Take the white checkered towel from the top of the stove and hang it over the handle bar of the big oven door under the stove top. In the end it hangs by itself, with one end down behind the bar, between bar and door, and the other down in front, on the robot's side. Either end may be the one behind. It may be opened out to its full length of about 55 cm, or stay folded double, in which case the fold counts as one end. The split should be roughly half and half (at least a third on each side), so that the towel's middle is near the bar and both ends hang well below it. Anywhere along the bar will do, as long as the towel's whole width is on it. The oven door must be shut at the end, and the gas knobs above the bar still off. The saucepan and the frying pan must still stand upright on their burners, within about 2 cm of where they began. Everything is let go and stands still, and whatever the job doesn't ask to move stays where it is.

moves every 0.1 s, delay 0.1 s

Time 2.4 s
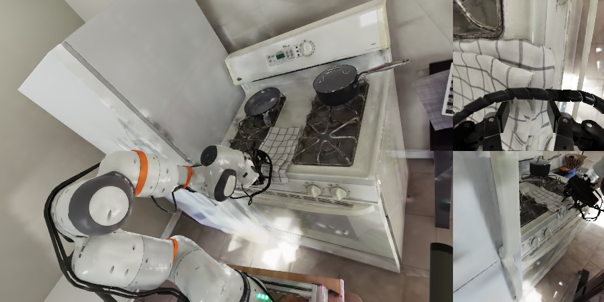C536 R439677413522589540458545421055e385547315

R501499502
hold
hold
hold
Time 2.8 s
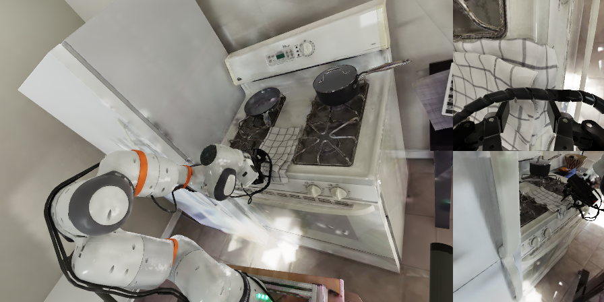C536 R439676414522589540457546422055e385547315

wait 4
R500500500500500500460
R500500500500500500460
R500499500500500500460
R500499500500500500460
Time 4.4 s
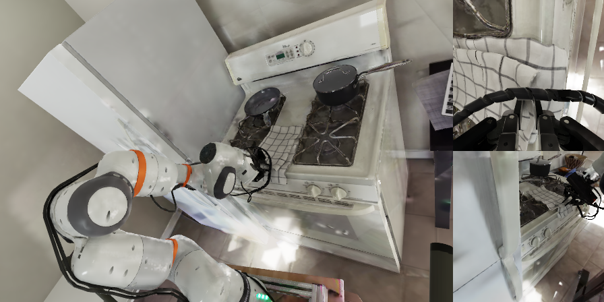C536 R439674415522589540457546422018e383547313

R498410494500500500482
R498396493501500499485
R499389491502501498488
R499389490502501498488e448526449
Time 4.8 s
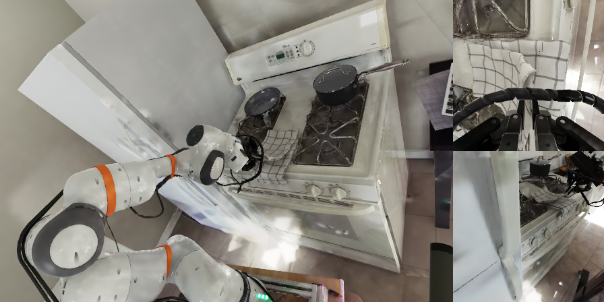C536 R438654415520590539457544421008e371550300

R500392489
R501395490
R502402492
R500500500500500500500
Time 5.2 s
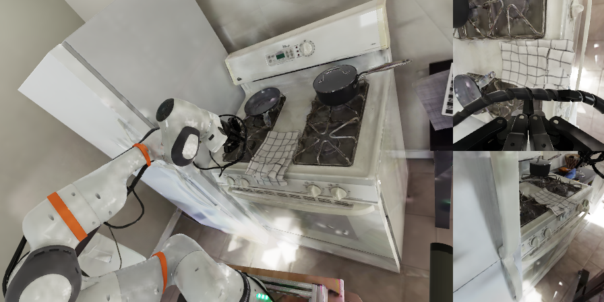C536 R437624413520589540457545422000e359556288

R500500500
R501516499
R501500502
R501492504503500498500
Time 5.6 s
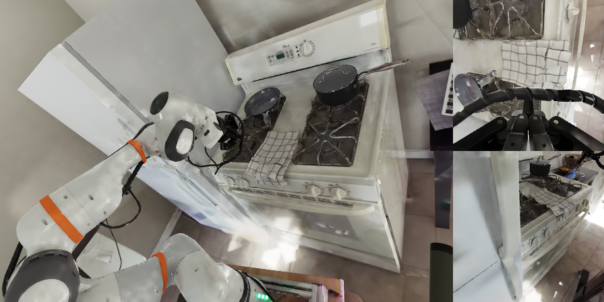C536 R437623412519590538456543421000e358557288

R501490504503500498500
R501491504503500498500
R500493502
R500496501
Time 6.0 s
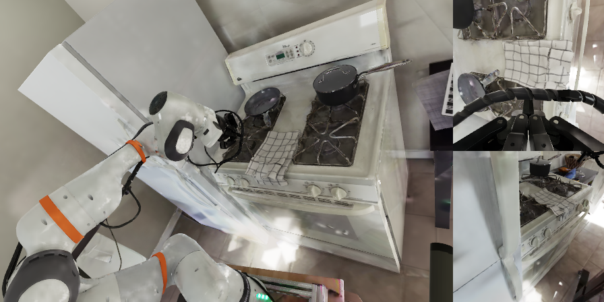C536 R437621413520589540457545422000e358557287

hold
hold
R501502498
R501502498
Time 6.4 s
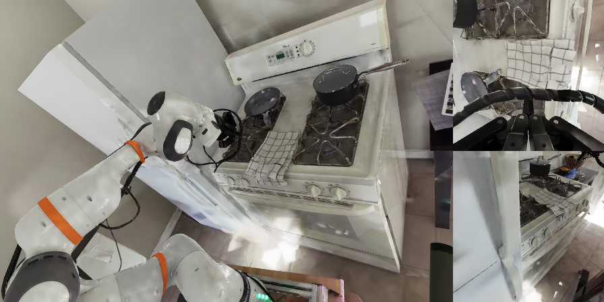C536 R437620414521589541457546423000e358557287

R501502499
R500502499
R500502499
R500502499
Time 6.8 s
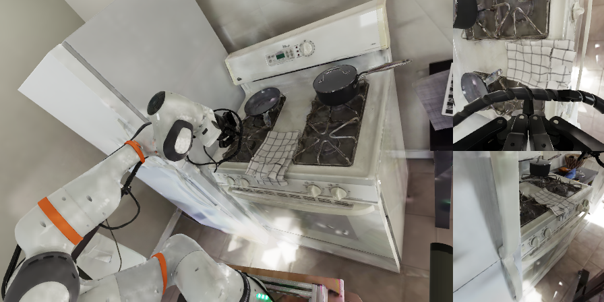C536 R437620413521589541457546422000e358557287

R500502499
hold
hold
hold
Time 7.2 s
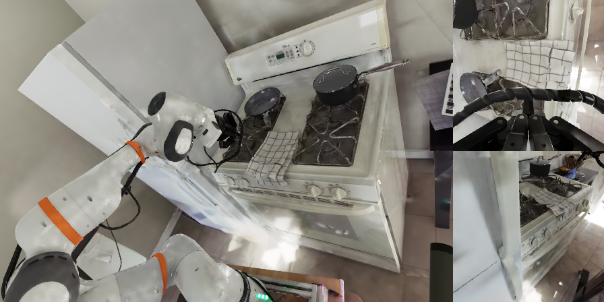C536 R437620413521589541457546422000e358557287

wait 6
R499510497500500500540
R498520494500500500540
R495544488501500499540
R493564482502500498540
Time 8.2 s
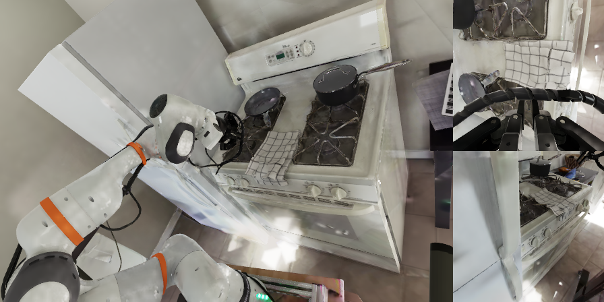C536 R437623413521589541457546422016e358557286

R492581481503500498540
R491591481503500498540
R496592489502499498540
R500592498501499499540
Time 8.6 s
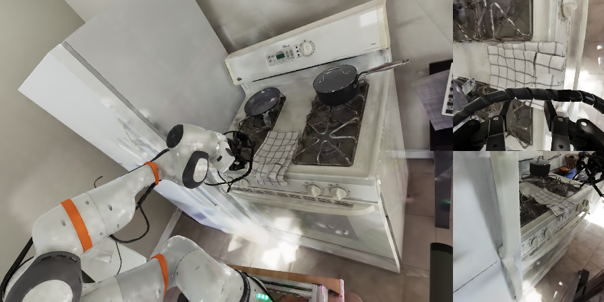C536 R435645408524587543457549424051e362556286

R504578507500498500531
R507567514499498501523
R507551517498499502514
R508539517498499502505
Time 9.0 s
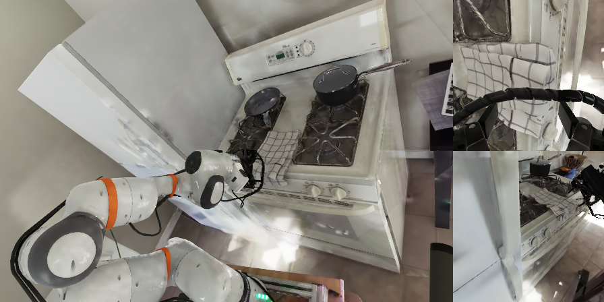C536 R435667407526586545459551425085e373550298

R508525516
R508514516
R508507515500499501482
R508504514500499501482
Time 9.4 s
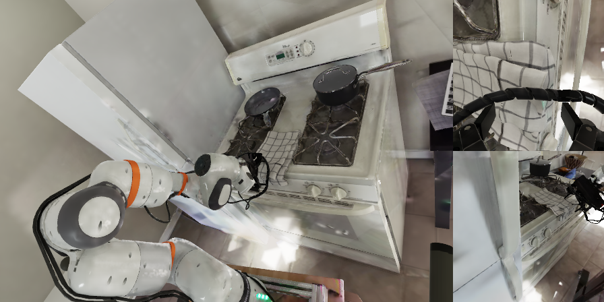C536 R437675409525587544458550424085e382547310

R508503513500499501474
R507504512500499501484
R506504510499499501489
R505505509
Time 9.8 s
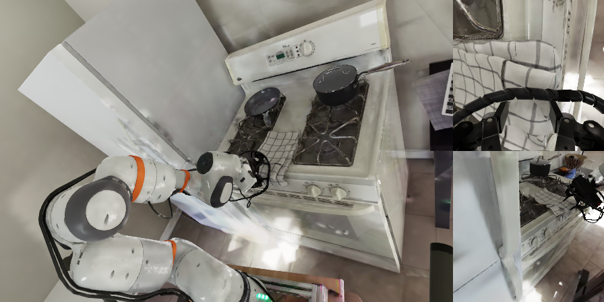C536 R438675411524586544458550424057e384547312

R505504507
R505503506
R506502505
R506501505
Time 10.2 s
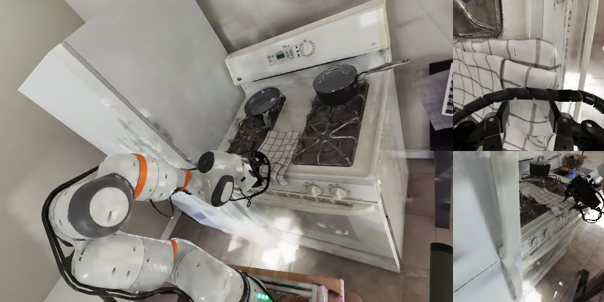C536 R437676412524587544458550424054e385547314

R505501505
R503501504
R501502502
hold
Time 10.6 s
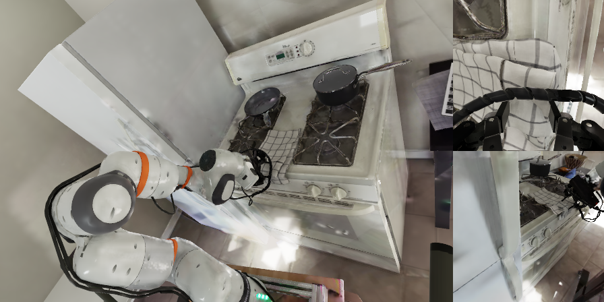C536 R439676413524587544459550424054e386547315

hold
R499500499
R499499499
R499499499
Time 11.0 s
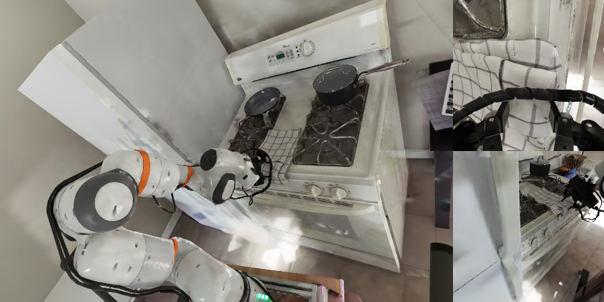C536 R439676414523587544459549424054e387547316

R499499499
R499499498
R499499498
R499499498
R499499498500500500460
R499499498500500500460
R499498499500500500460
R499498499500500500460
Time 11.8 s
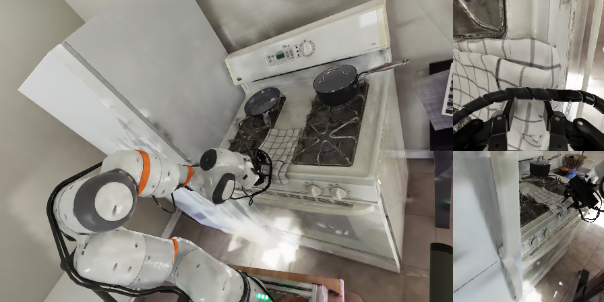C536 R439677414523587543458549423037e387547316

R500498499501500500467
R500498499500501500470
R500499499500500500470
R499499498500500500470
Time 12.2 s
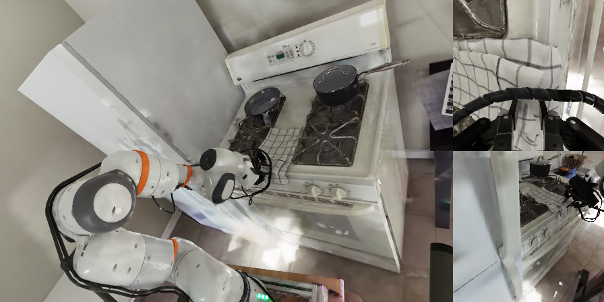C536 R439676414523587544458549424030e386547315

R500492499
R501486500
R501479501
R502473502
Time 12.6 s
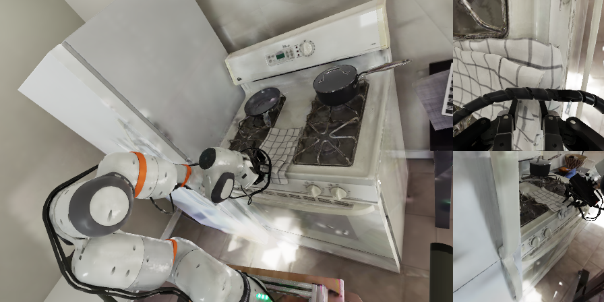C536 R439674414523587543458549424030e384547313

R502478502
R502485502501501499475
R501493502500501499483
R501499501500501500485
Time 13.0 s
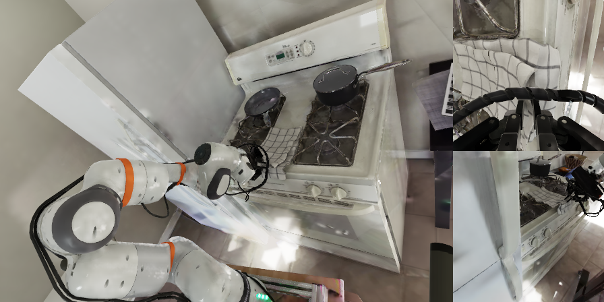C536 R439668414523587544459550424014e379547308

R500502501499501500486
R501503501499501500486
R501502501
R501502501
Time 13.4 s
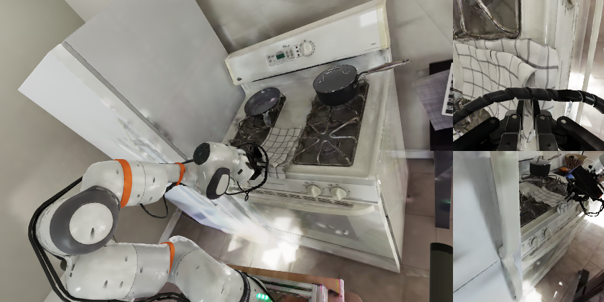C536 R439668414524587544459550424014e378548308

R501501501
hold
hold
hold
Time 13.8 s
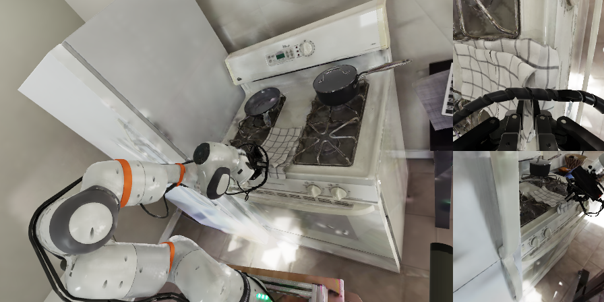C536 R439668414524587543458550424014e378548308

R500501502
R499502501500500501531
R499504501500500501531
R500506499500500501540
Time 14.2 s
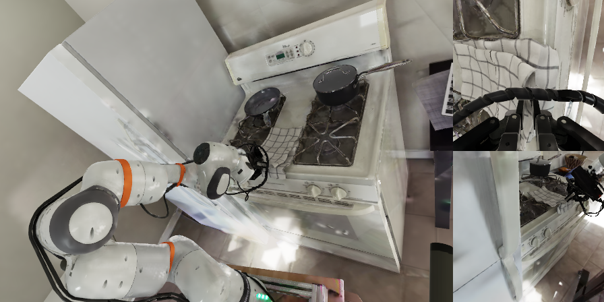C536 R439668414524587543458549424018e378548308

R501507498501500500535
R504510496501500500526
R508512495502500500517
R508515495502499499508
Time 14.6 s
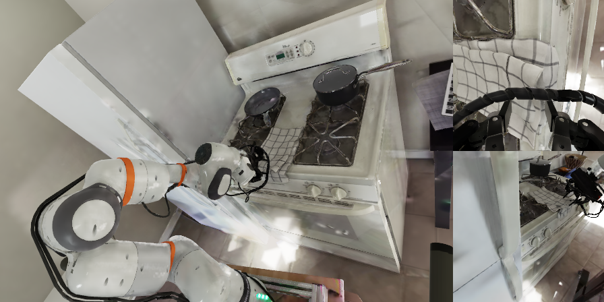C536 R439670413523588542457548423053e380547310

R507517496
R504514497
R502509498
R502503498502499498500
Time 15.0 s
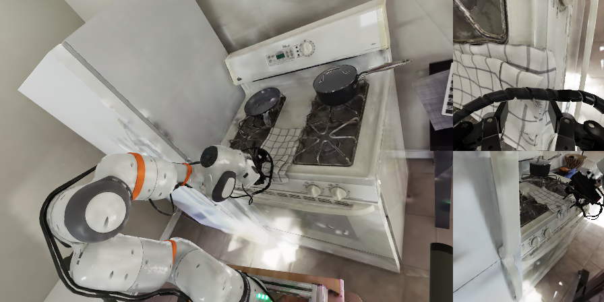C536 R441675412522588542457547423058e385547312

R502500499502499497500
R503498499502499497500
R502499498
R501500498
